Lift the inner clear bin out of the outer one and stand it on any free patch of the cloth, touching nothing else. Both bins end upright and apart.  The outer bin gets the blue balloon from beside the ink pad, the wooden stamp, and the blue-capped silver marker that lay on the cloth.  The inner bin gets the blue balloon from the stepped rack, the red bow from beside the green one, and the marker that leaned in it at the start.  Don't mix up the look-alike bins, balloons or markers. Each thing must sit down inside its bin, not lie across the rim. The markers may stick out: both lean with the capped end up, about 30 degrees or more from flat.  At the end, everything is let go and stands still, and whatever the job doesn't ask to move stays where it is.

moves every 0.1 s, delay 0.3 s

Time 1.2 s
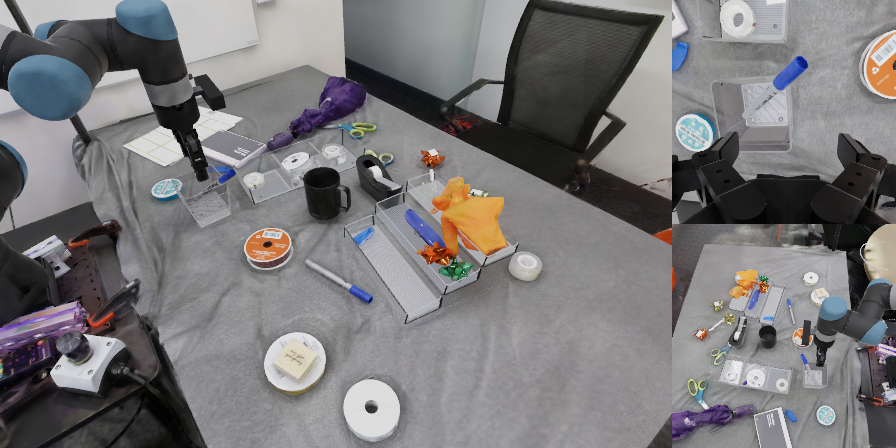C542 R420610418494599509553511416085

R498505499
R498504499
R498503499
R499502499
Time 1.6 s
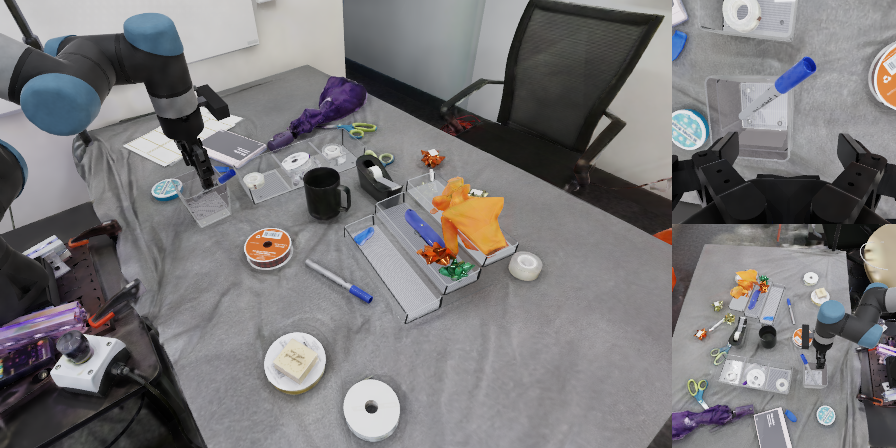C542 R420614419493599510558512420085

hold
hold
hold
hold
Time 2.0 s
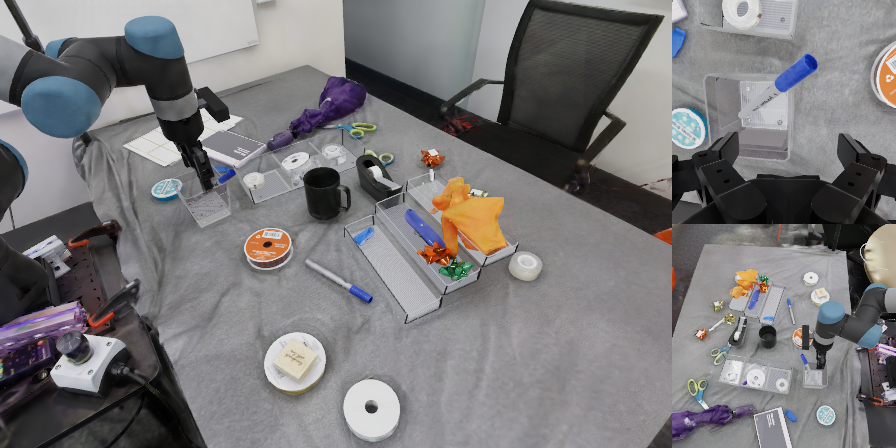C542 R419615419492599510558513420085

R500505501500500500460
R500511502500501500460
R501517503500501500460
R501520503
R500522504500500500460
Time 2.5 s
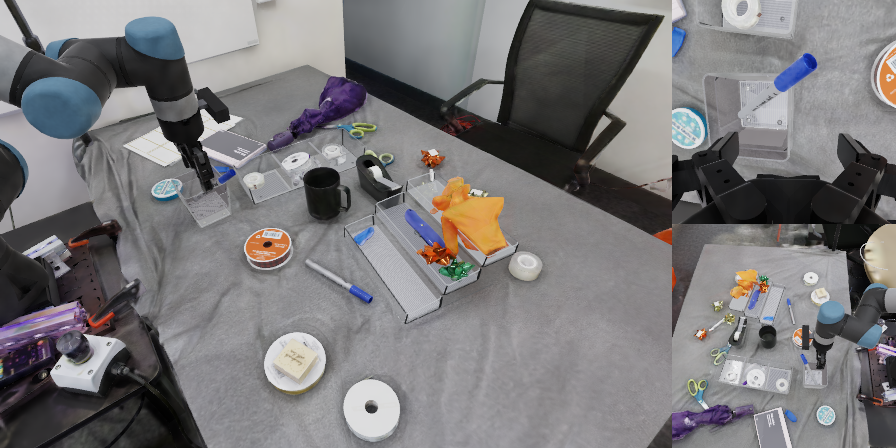C542 R419615418492599510558513420085

R499523504500500500470
R498523504500500500484
R498519504500500500485
R498514503500499500490
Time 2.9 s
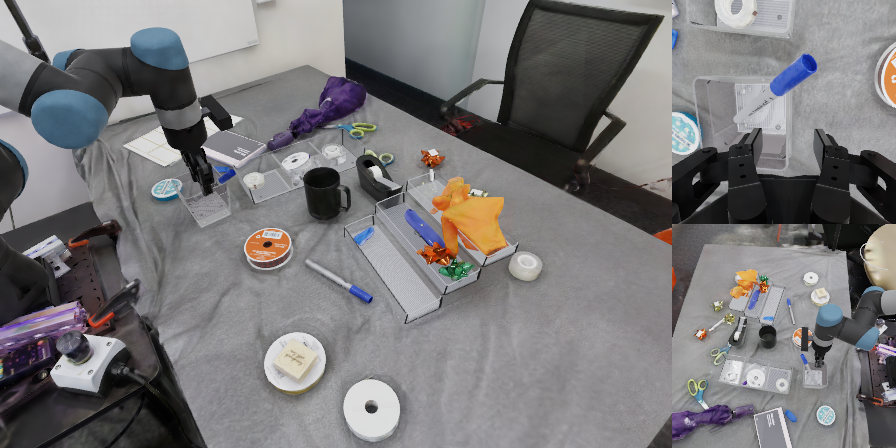C542 R419619419492599510557513419045

R498509502
R499505502
R499502502
R499501502
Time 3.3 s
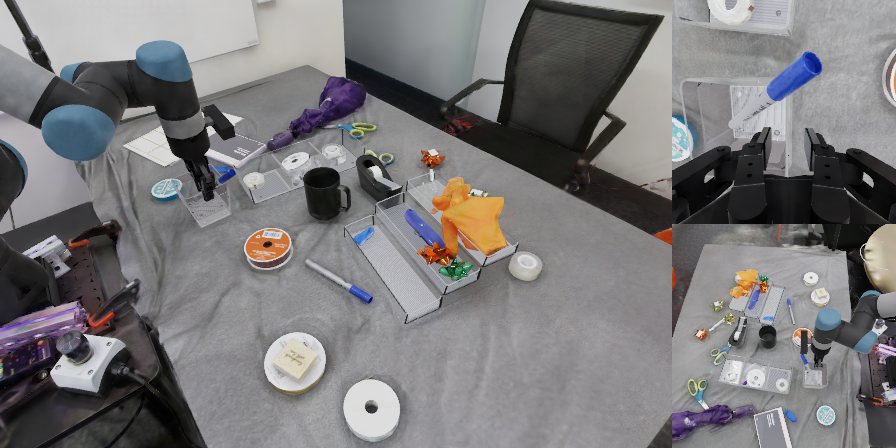C542 R419624419492599510557513419030

R499500502500500500470
R499500501500500500470
R499500501500500500470
hold
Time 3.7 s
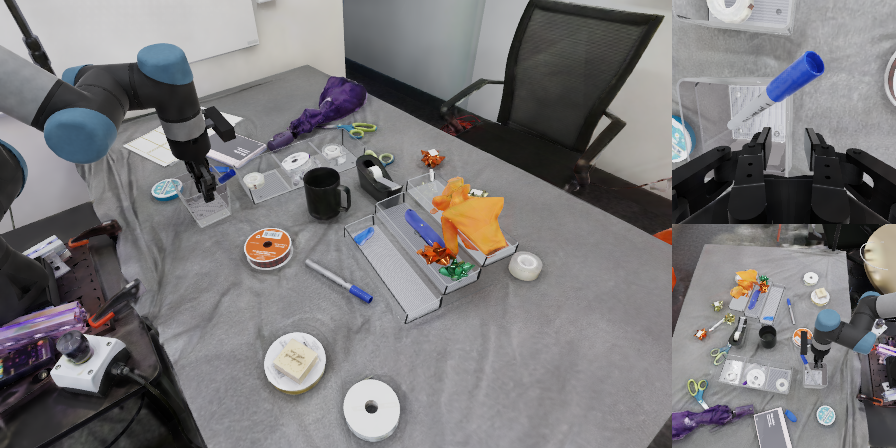C542 R419625419492599510558513419030

R500500500500500500479
R500500500500500500494
hold
hold
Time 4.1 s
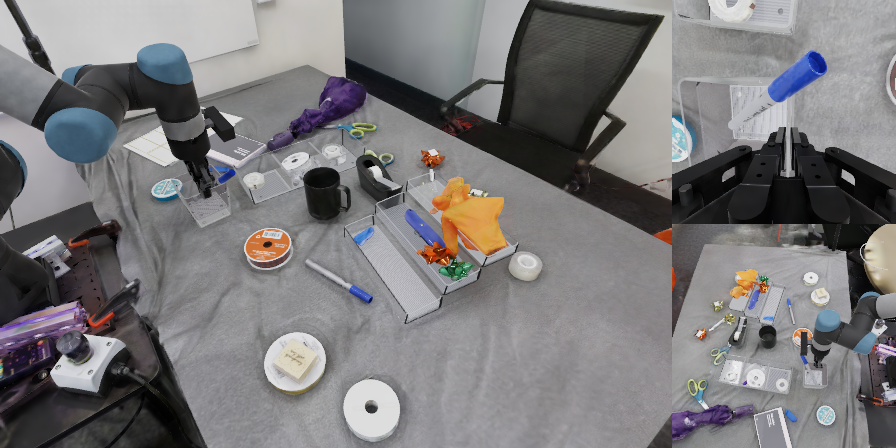C542 R419625420492599510558513419004

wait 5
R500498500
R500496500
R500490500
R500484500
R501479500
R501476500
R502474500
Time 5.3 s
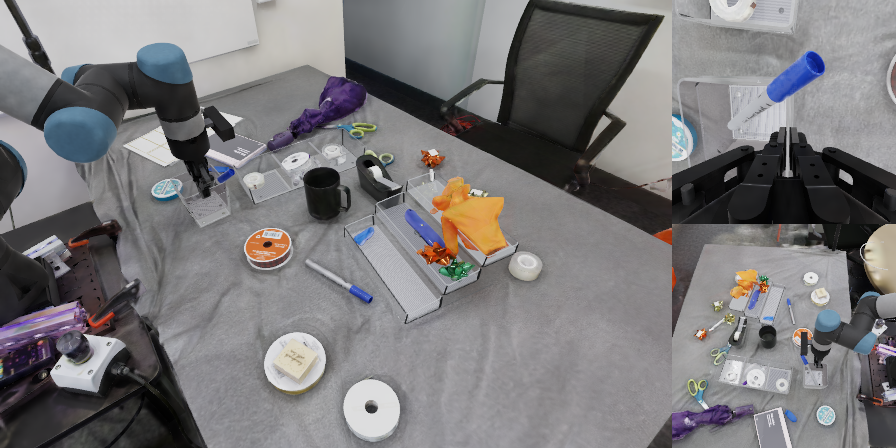C542 R419624420492599510558513419002

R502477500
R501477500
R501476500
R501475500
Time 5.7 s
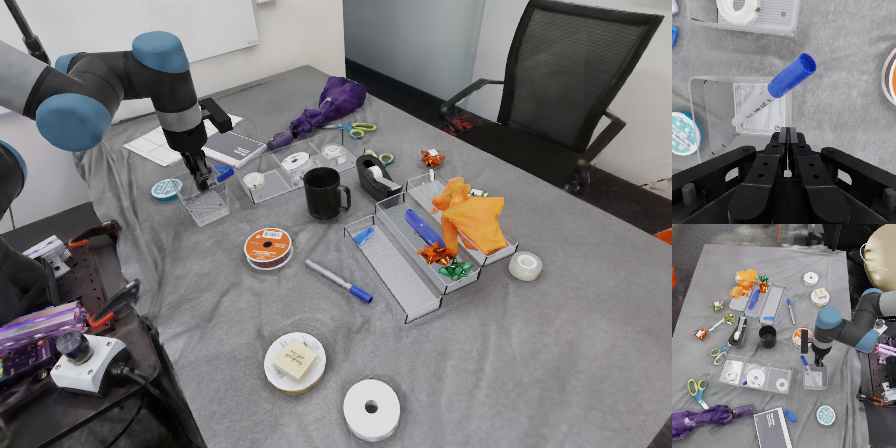C542 R419620420492599510558513419001

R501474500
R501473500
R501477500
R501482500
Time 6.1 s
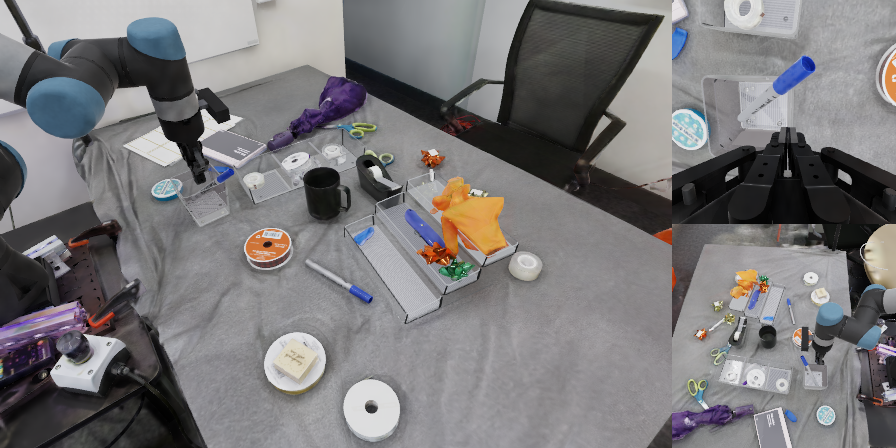C542 R419615420492599510558513419001

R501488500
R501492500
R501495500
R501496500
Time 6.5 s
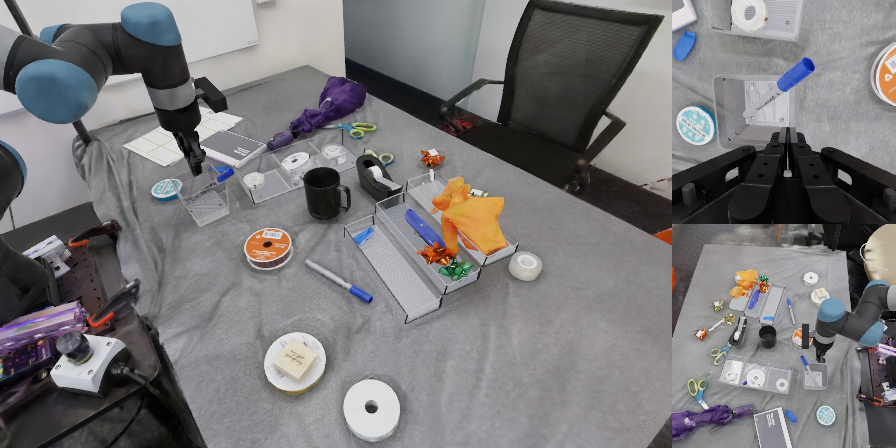C542 R419610420492599510558513419001

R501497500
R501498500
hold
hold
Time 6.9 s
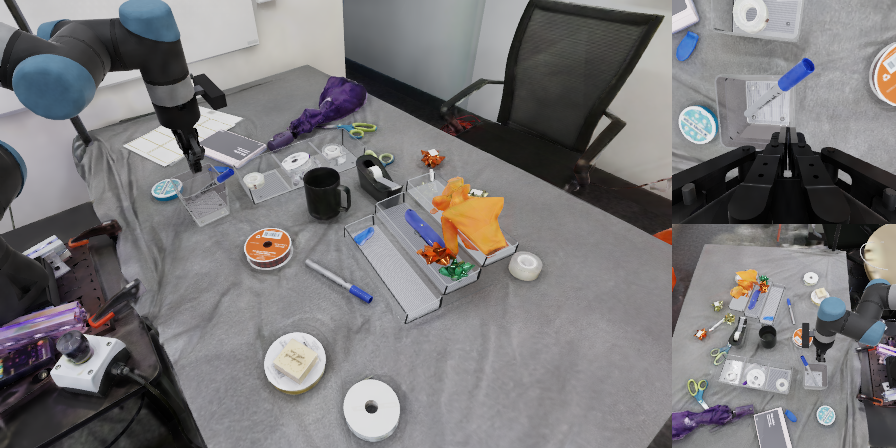C542 R419608420492599510558513419001

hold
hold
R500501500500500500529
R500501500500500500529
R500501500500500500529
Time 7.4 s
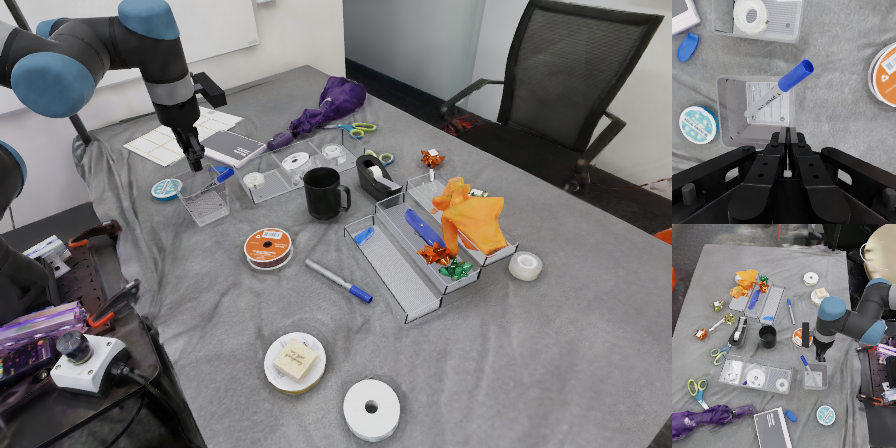C542 R419608420492599510558513420001

R500501500500500500529
R500501500500500500521
R500501500500500500506
hold
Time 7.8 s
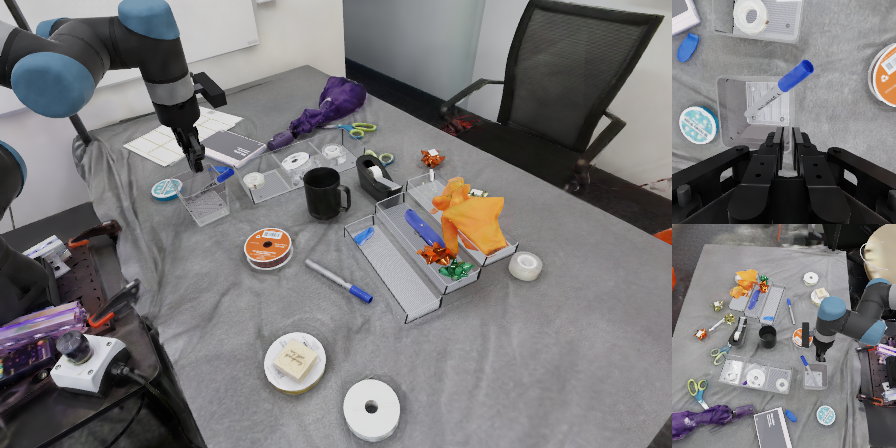C542 R419608420492599510558513420016

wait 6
R500506500
R500512499
R500517499
R500516499
R500517500
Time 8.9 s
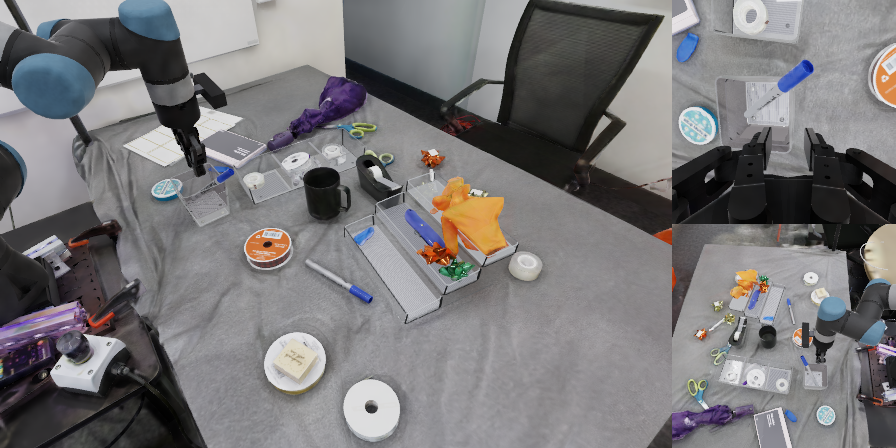C542 R419608420492599510558513420029

R500517500
R499517501
R499517501
R499516501
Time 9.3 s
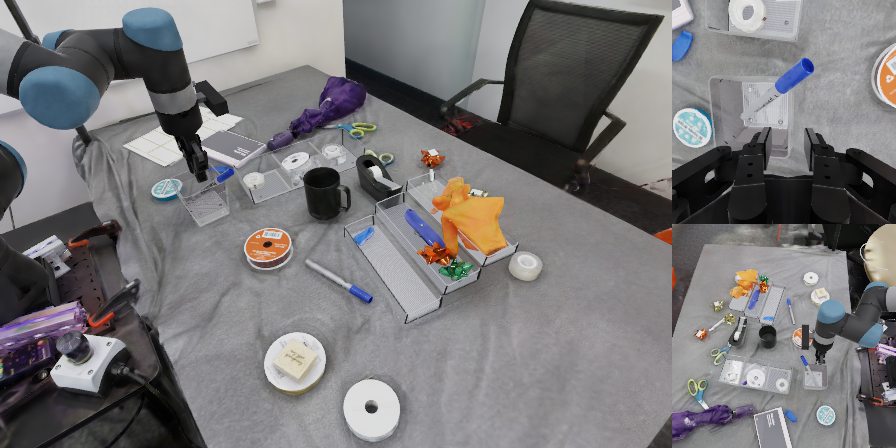C542 R419612420492599510558513420029

R499514502
R499513502
R499512502
R499511502
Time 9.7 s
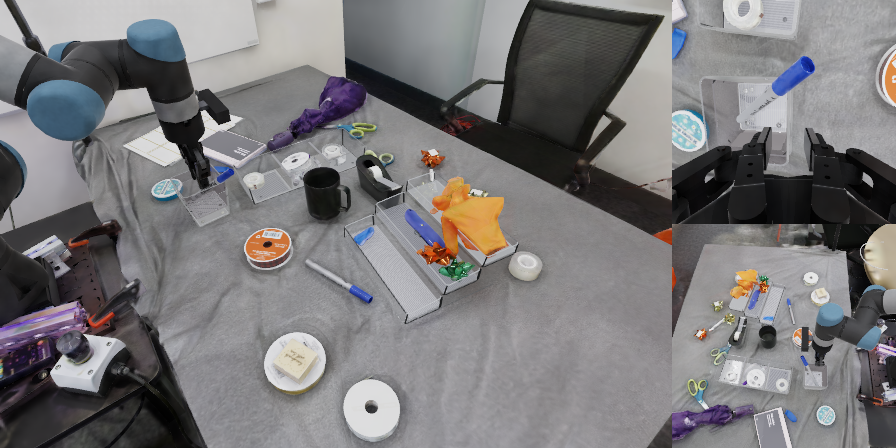C542 R419616420492599510558513419029

R499510502
R499509502
R499508502
R499507502
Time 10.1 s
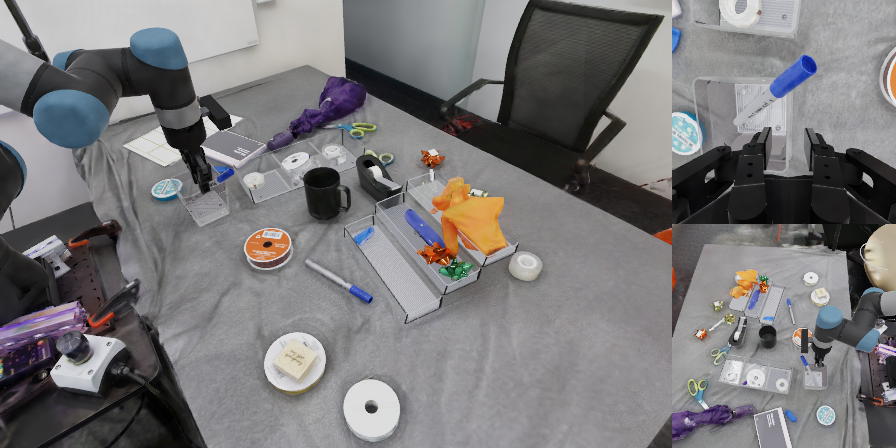C542 R419619420492599510558513419029

R499506501
R499505501
R499505501
R499504501
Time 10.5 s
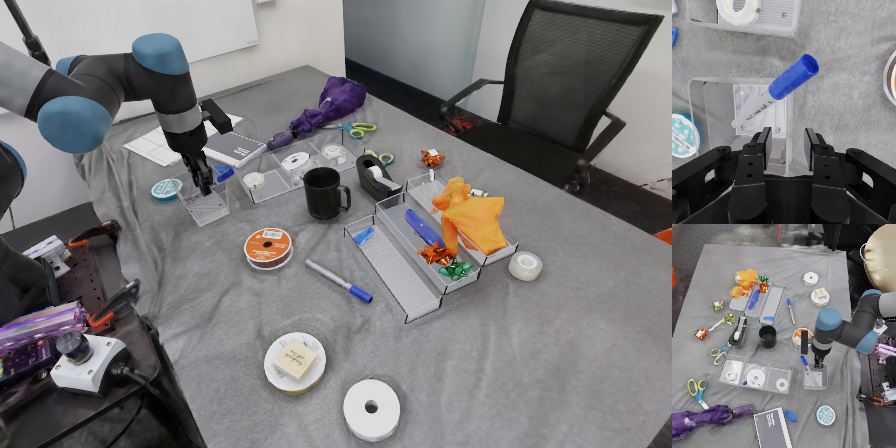C542 R418621420492599510558513419029

R499504502
R499504502
R499504502
R499504501
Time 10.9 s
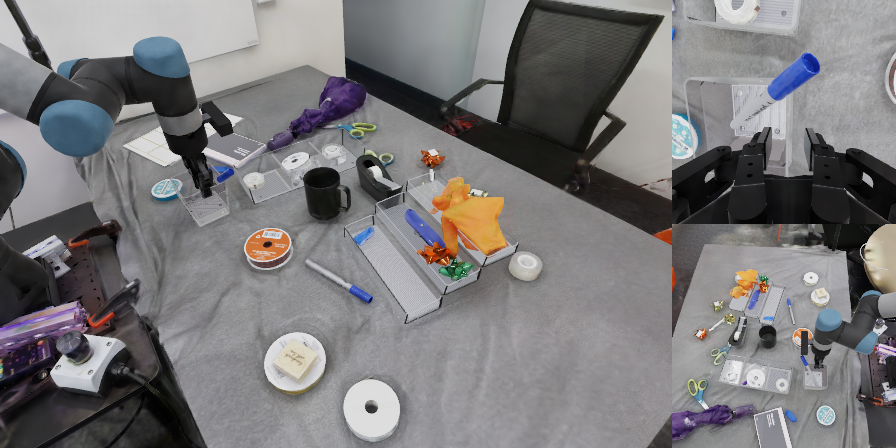C542 R418623420492599510558513419029

R499504501
R499504501
R500503501
R500503501
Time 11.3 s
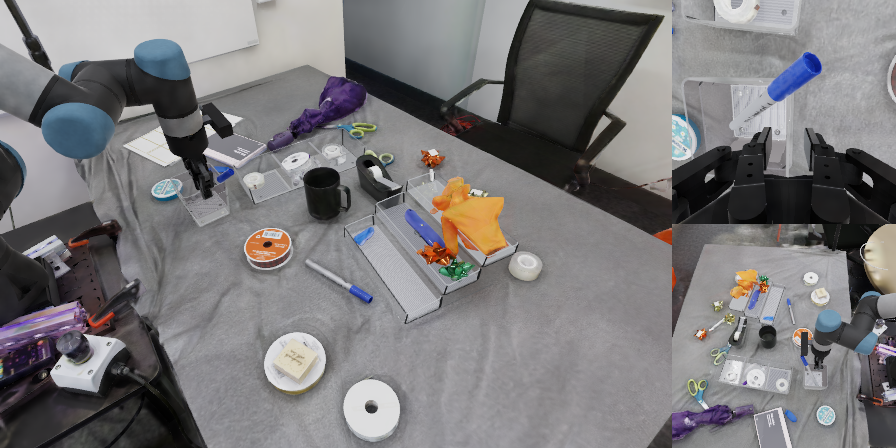C542 R418624420492599510558513419029

R500503502
R499503502
R499502501
hold
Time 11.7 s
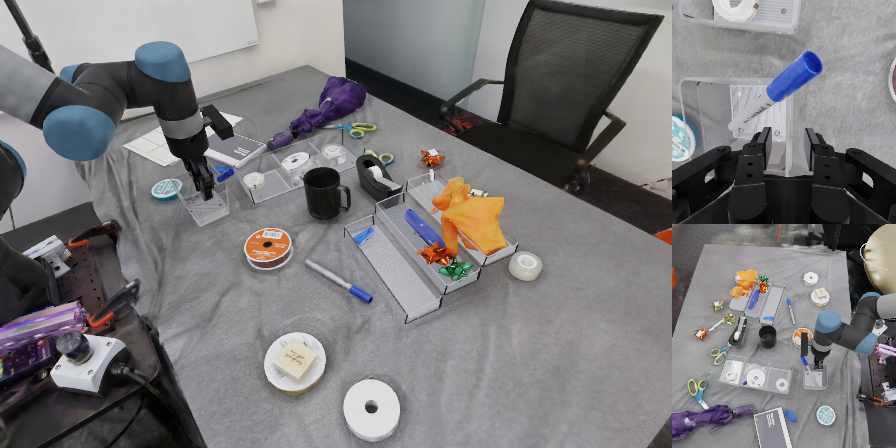C542 R418625420492599510558513419029

hold
R500500501500500500470
R500500501500500500470
R500500501500500500470
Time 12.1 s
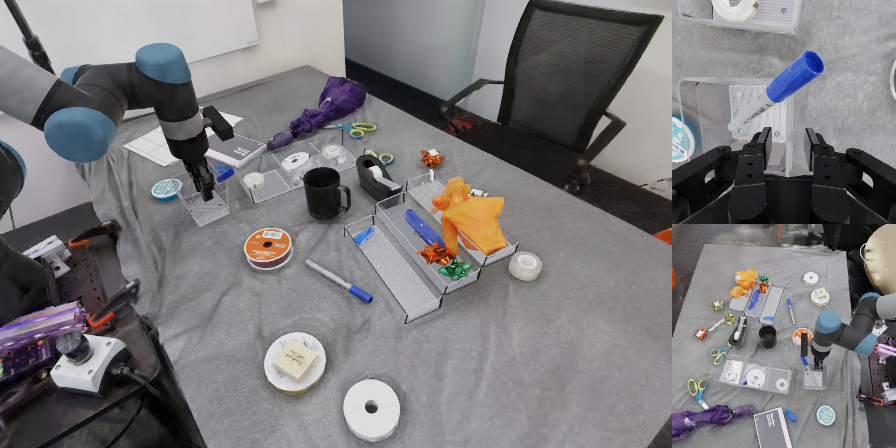C542 R418625421492599510558513419029

hold
R500499501500500500479
R500499500500500500495
hold
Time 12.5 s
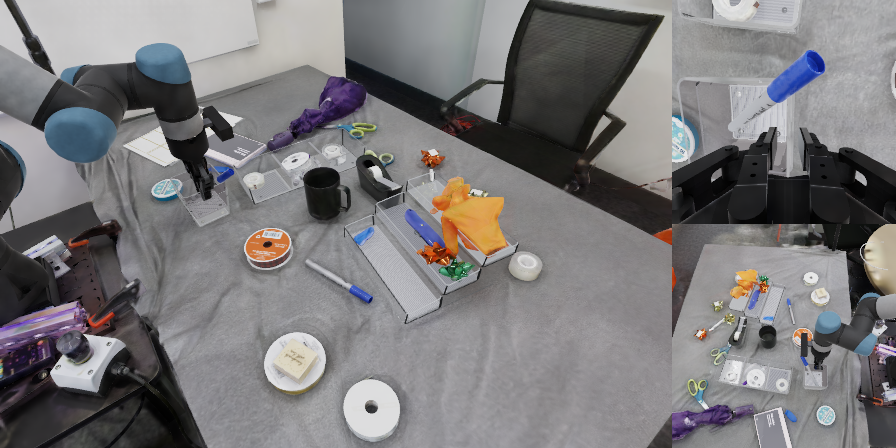C542 R418625421492599510558513419013

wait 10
R501499500
R501497500
R501491500
R500486500
R500481500
R500478500
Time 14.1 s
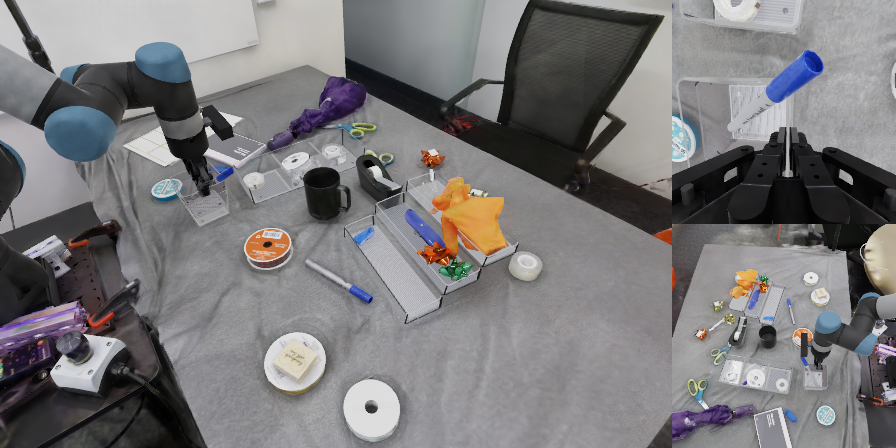C542 R418625421492599510558513419003

R500476500
R500480500
R500479500
R500479500
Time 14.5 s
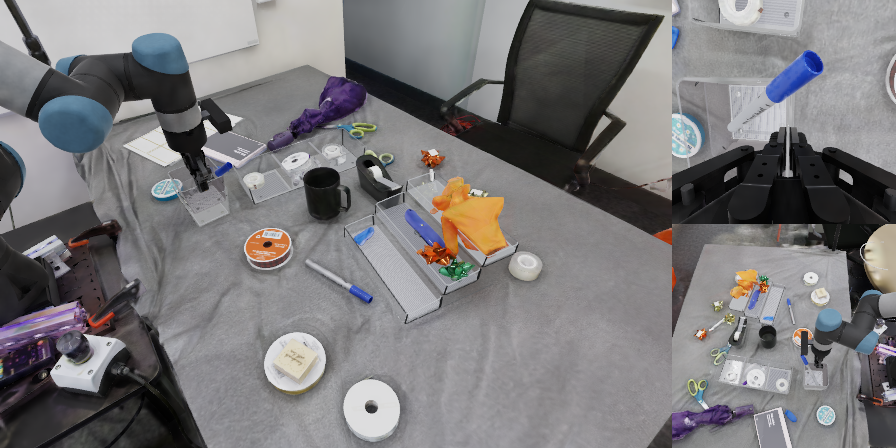C542 R418621421492599510558513419003

R500478500
R499477500
R499476500
R499479500
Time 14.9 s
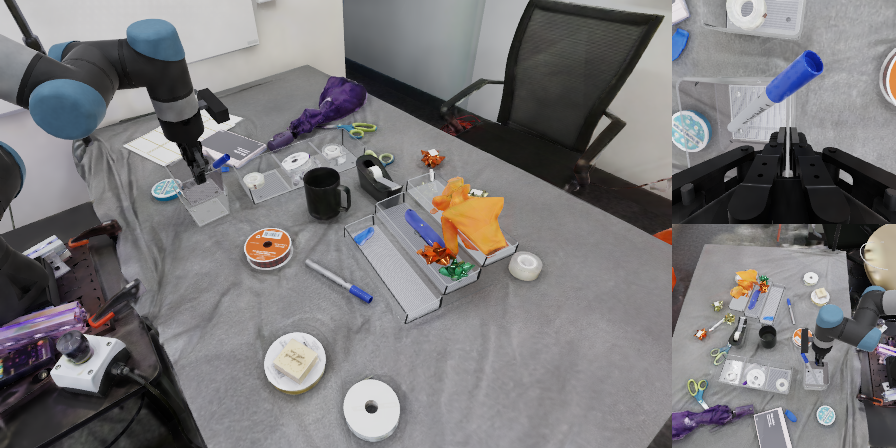C542 R418615421492599510558513419003

R500485500
R500491500
R500495500
R500498500
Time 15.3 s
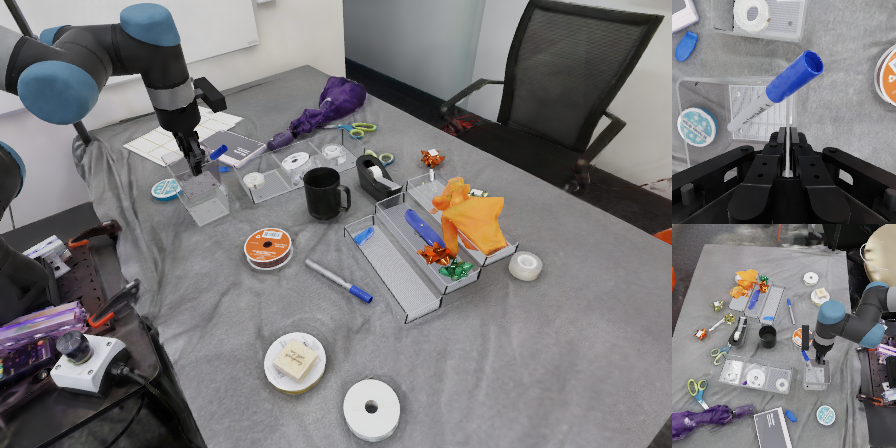C542 R418610421492599510558513419003

hold
hold
hold
hold
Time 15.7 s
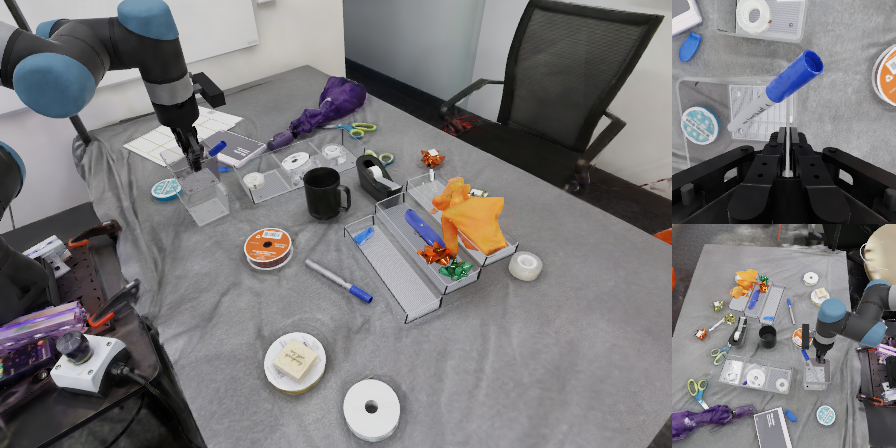C542 R418608421492599510558513419003

R503500500
R513497498
R528493496
R546489492
R566486487500499500497
R585483480
R603482472
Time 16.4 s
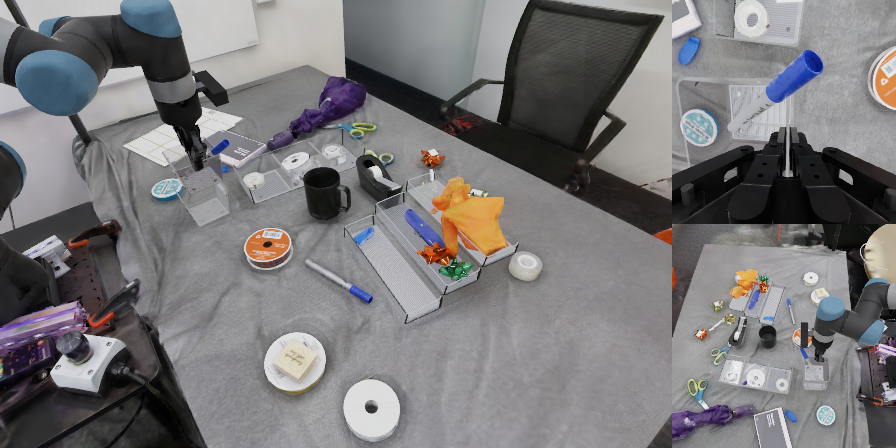C542 R421607421493599510558513419003

R618483463499498500497
R629485452
R602490460
R607494451
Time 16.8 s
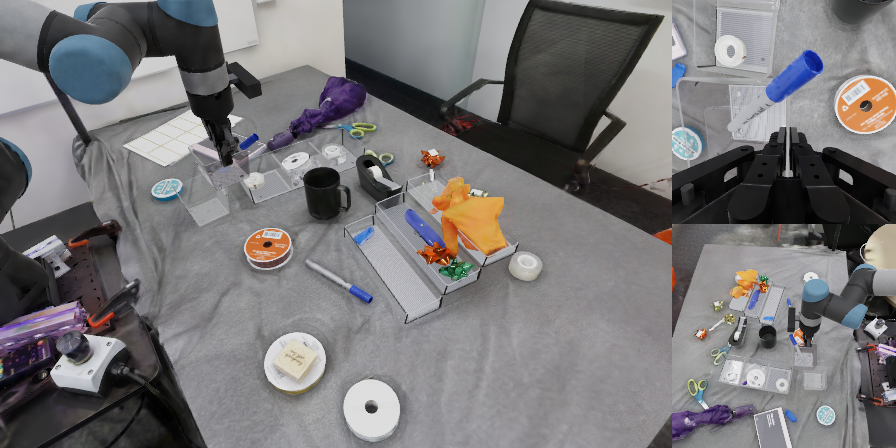C542 R440603417493599510558513420003

R612498440500498500497
R589500450
R598504437
R603508424
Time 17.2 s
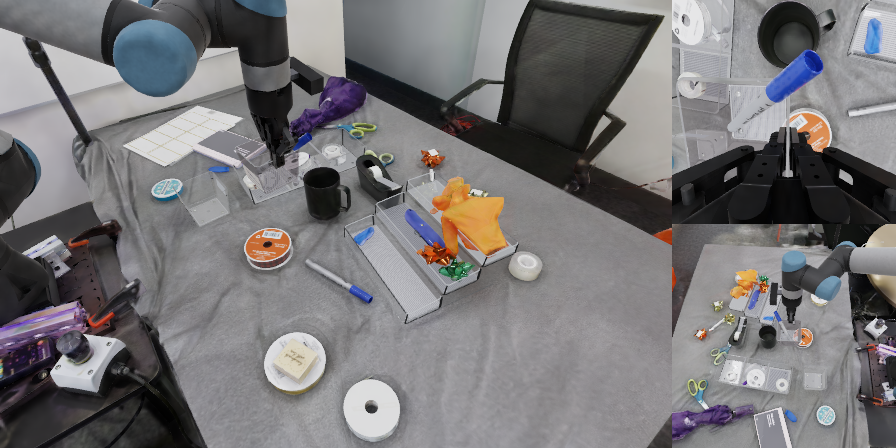C542 R467599406493599510559512420003

R582509437
R588513423499499501497
R590519411
R571517427
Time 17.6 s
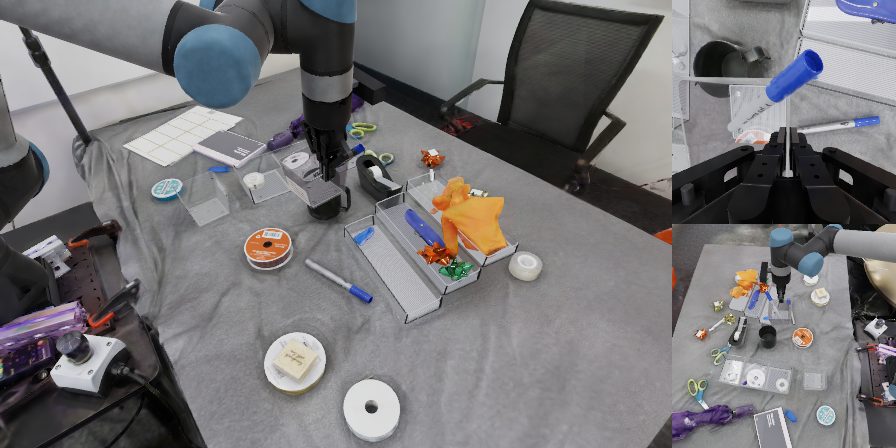C542 R491599392493599510560512421003

R573522415500498501497
R571527406
R570532394
R554528414
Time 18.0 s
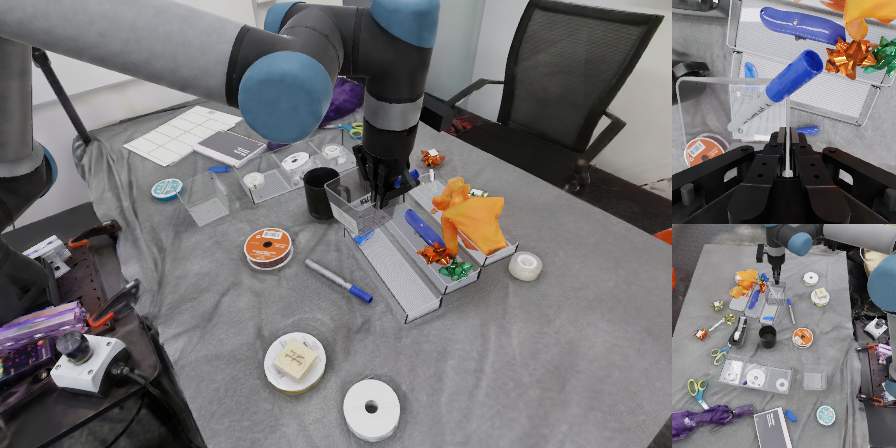C542 R512601373493599509561512421003

R548531411
R541533412500498501497
R537535410
R532536412
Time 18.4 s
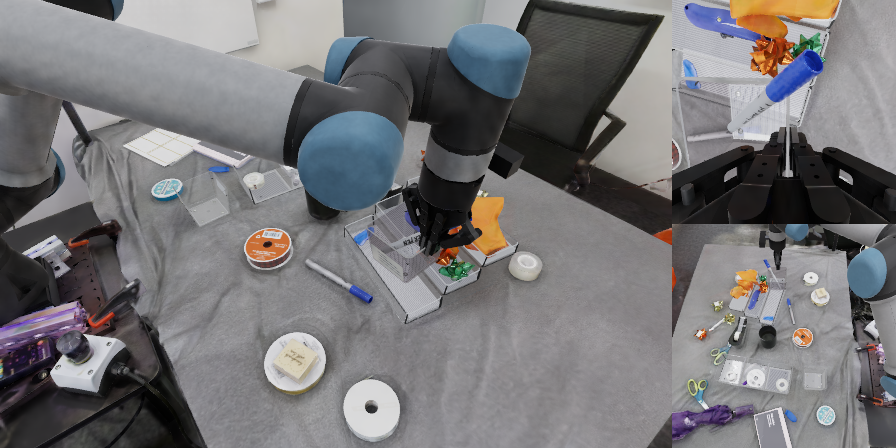C542 R528607351493599509562512422003

R525534421
R518530434
R511524452
R506518469
